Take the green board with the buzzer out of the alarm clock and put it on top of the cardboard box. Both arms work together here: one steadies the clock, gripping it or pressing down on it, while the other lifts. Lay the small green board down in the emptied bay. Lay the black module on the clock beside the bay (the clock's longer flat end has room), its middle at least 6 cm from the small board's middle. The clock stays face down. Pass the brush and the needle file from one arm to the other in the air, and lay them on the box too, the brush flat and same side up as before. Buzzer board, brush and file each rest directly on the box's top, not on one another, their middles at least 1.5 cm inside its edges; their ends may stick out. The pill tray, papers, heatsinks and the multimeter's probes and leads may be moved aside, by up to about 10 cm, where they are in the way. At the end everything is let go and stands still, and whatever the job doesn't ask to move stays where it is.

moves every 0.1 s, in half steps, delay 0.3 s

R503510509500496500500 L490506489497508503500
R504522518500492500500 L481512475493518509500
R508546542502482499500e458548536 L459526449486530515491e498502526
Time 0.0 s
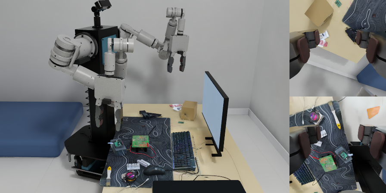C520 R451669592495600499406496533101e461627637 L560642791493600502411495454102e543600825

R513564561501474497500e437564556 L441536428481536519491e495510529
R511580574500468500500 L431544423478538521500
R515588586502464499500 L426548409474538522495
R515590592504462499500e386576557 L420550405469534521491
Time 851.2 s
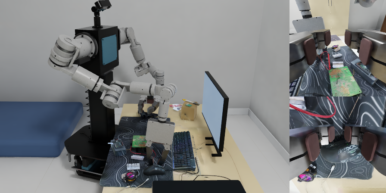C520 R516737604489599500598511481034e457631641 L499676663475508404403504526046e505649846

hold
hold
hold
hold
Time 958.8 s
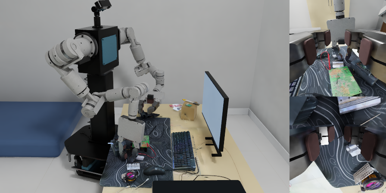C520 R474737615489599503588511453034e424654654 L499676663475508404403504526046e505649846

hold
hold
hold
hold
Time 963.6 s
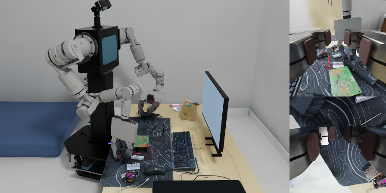C520 R465737614490599503587510452034e416657657 L499676663475508404403504526045e505649846

hold
hold
hold
hold
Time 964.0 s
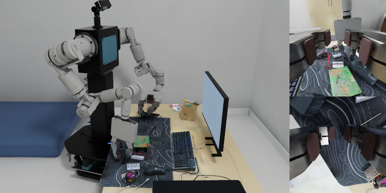C520 R465737614490599503587510452034e416657657 L499676663475508404403504526046e505649846

hold
hold
hold
hold
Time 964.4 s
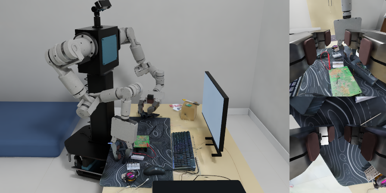C520 R465737614490599503587510452034e416657657 L499676663475508404403504526045e505649846

hold
hold
hold
hold
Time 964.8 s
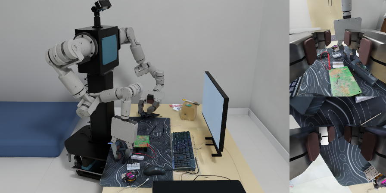C520 R465737614490599503587510452034e416657657 L499676663475508404403504526046e505649846

hold
hold
hold
hold
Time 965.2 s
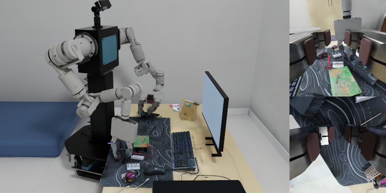C520 R465737614490599503587510452034e416657657 L499676663475508404403504526045e505649846

hold
hold
hold
hold
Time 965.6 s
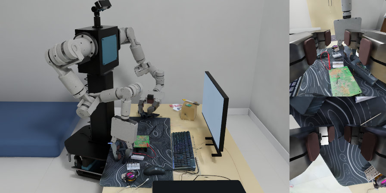C520 R465737614490599503587510452034e416657657 L499676663475508404403504526045e505649846

hold
hold
hold
hold
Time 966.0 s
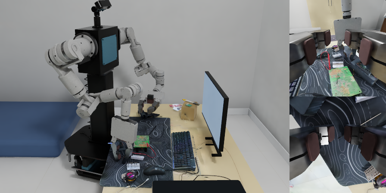C520 R465737614490599503587510452034e416657657 L499676663475508404403504526045e505649846

hold
hold
hold
hold
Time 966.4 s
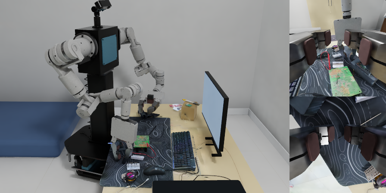C520 R465737614490599503587510452034e416657657 L499676663475508404403504526045e505649846

hold
hold
hold
hold
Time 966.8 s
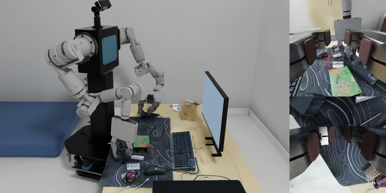C520 R465737614490599503587510452034e416657657 L499676663475508404403504526046e505649846

hold
hold
hold
hold
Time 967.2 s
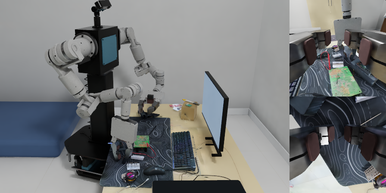C520 R465737614490599503587510452034e416657657 L499676663475508404403504526045e505649846

R496500499500502500500
R492500501
R489500500
R489500500
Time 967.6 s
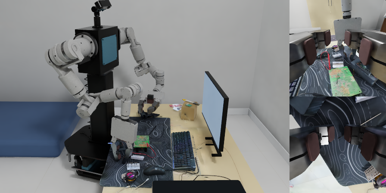C520 R465737614490599503587510452034e416657657 L499676663475508404403504526046e505649846

R489500500500502500500
R489500500
R489500500
R491500499500502500500
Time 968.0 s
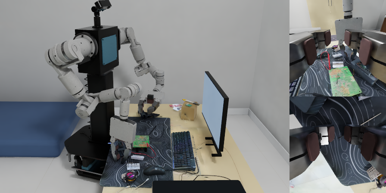C520 R463737614490599503587510451034e415657657 L499676663475508404403504526045e505649846

R491500499
R489500500
R489500500500502500500
R489500500
